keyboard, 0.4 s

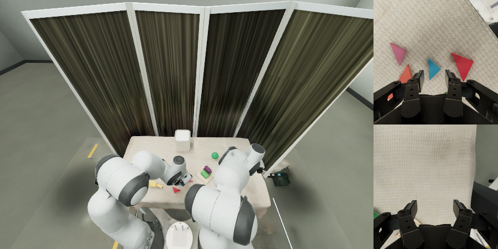R 375 954 428, -1 100 0, -5 0 -100, 61. L -51 1092 438, 0 100 0, -71 0 -70, 37. Camera 1147, 0 72 69, 100 0 0

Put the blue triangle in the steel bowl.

L> f12 s1
